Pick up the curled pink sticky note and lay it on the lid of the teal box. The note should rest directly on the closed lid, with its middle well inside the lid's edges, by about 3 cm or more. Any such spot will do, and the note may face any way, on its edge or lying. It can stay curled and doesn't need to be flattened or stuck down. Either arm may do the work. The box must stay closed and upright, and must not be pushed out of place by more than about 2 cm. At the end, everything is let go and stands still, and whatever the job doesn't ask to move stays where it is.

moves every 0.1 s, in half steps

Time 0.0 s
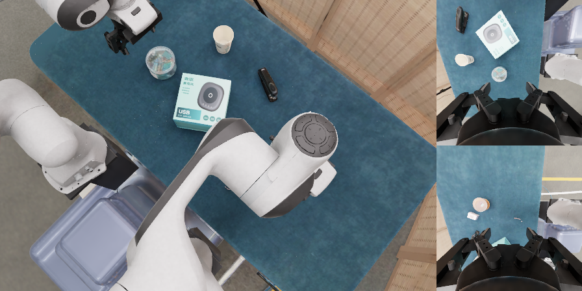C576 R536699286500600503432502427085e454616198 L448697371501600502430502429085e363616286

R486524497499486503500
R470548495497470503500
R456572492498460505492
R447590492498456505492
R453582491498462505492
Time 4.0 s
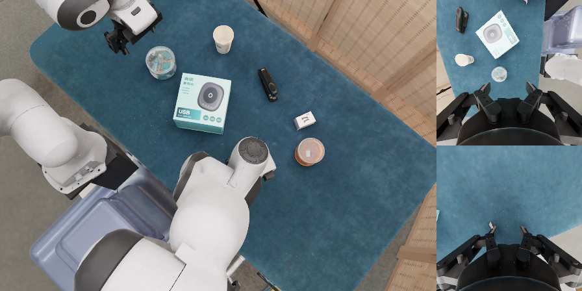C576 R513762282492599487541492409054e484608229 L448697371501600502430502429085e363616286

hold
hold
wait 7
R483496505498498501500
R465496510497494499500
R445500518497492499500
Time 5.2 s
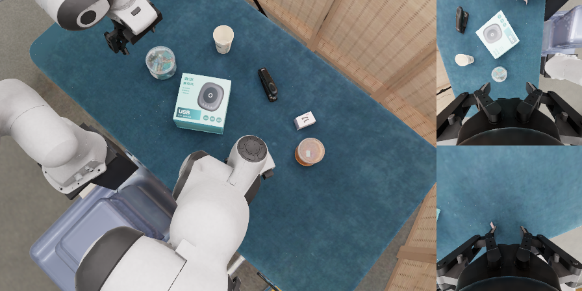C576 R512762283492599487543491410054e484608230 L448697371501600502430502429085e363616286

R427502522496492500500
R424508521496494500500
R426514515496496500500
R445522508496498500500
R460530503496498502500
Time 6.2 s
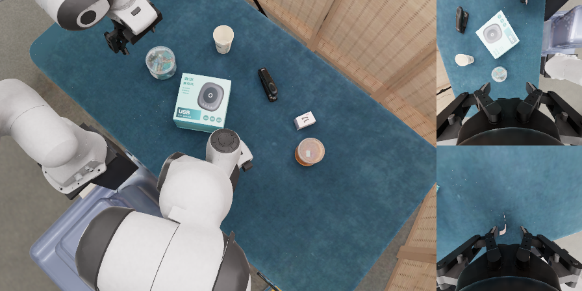C576 R500769286495599484551489415054e484609239 L448697371501600502430502429085e363616286

R492514506498504501491
R492508508498504501484
R492506508500504500492
R492506506500504500493
R492506506
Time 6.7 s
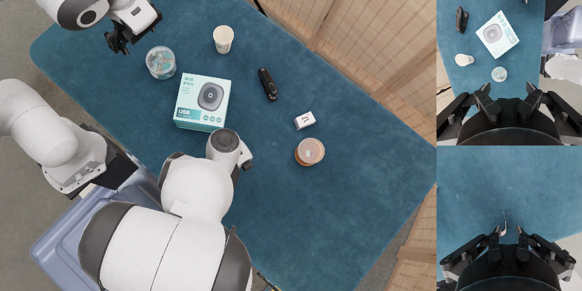C576 R500769286495599484551488415038e484609241 L448697371501600502430502429085e363616286

R491506504
R494506502
R498504501
R501502502
hold
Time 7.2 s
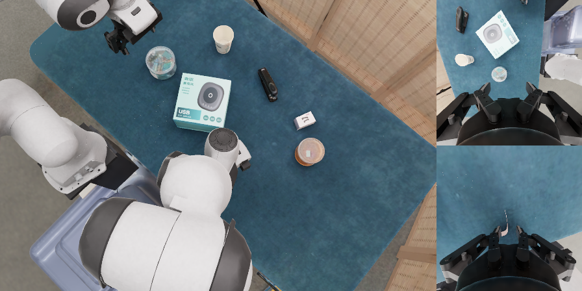C576 R499770287495598483550488414038e484610243 L448697371501600502430502429085e363616286

hold
R502498499501500502493
R501496497501500502493
R501496497500500500486
R501496497500498500492
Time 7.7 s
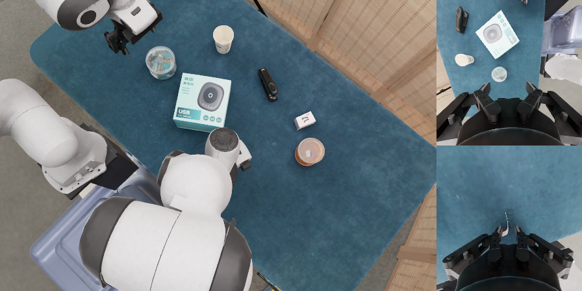C576 R499770287494599484548488413027e484610243 L448697371501600502430502429085e363616286

R501494497500498500469
R501494497500498500476
R501494497500498500477
R501494497500498500492
R501486497
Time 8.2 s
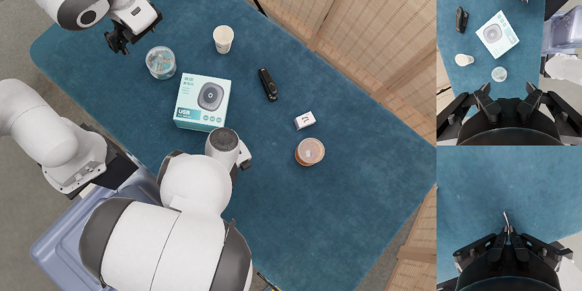C576 R499770287494599484549488413004e484609242 L448697371501600502430502429085e363616286

R501480497
R501448502
R500420506
R499382520
R498356531
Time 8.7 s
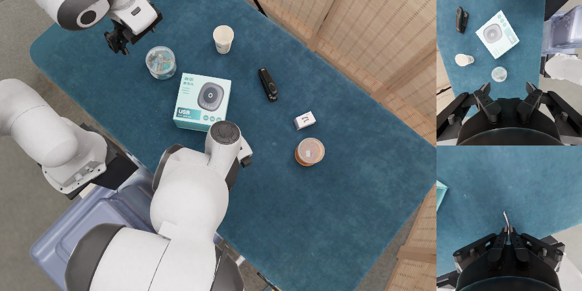C576 R499761288493598481550487414004e481608232 L448697371501600502430502429085e363616286

R496354538
R493364542
R491400532
R488434524
R488468514
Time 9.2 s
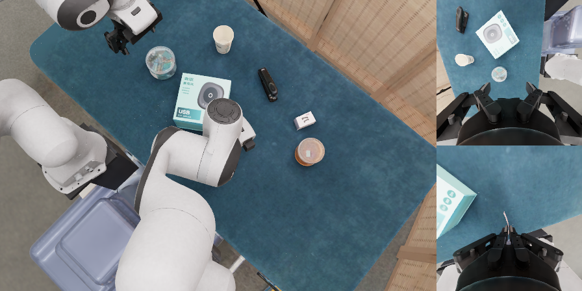C576 R499740295495599484551489415004e475608212 L448697371501600502430502429085e363616286

R488488507
R486496503498506501496
R487498501498506501496
R488498503
R488498503
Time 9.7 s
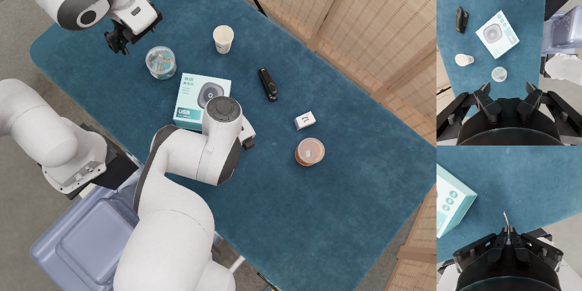C576 R499739295495599484550488414004e474608212 L448697371501600502430502429085e363616286

R488498503
R491498504
R496498502
hold
hold
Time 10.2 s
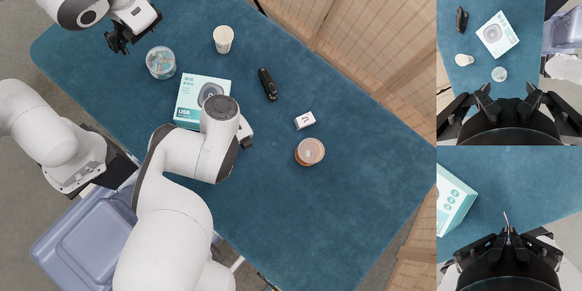C576 R498739295495598483549488414004e475608212 L448697371501600502430502429085e363616286

hold
R496496528502500504496
R491492556503500503496
R487490583504498505496
R482494598503498503496
R484502597
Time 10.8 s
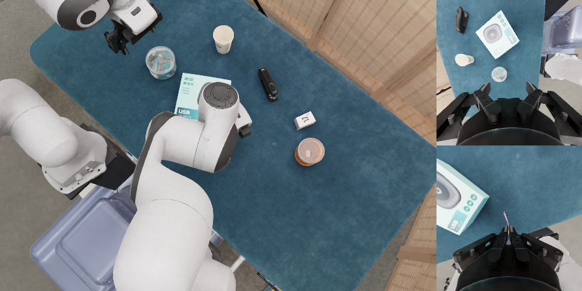C576 R495735305493599488549493413004e476608216 L448697371501600502430502429085e363616286

R483510600501498502496
R484514602502500504496
R487514599
R488516602503500503496
R487518605
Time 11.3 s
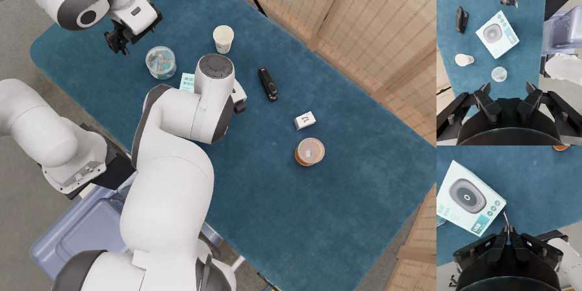C576 R492734322491599489549495413004e479608230 L448697371501600502430502429085e363616286

R487520600
R486526603503500503496
R485532606505500502496
R490534597
R494542589505500502496
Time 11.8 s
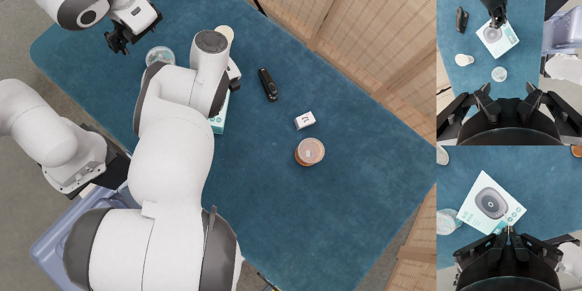C576 R488736338490599491550497413004e481610244 L448697371501600502430502429085e363616286

R493550583506500504496
R498554564
R502554547
R503544529
R506532519
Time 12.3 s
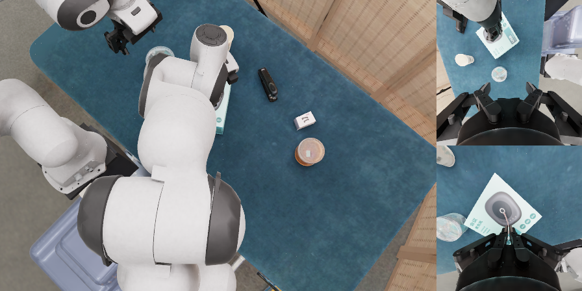C576 R487744346488599492549499413004e482613254 L448697371501600502430502429085e363616286

R506520515
R507514512
R507510512
R506512510
R506510510504498498514
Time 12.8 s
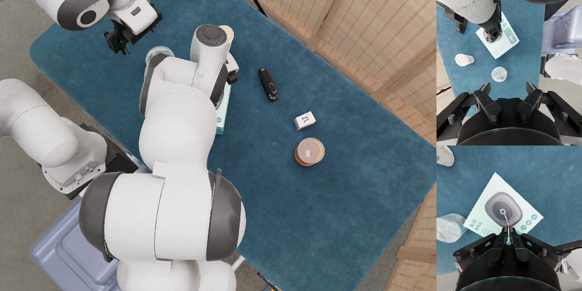C576 R487744346488599492549499413004e482613255 L448697371501600502430502429085e363616286

R506510510504498498513
R506510508502498499528
R504508505502498499518
R505496502500498500525
R504484500500498500514
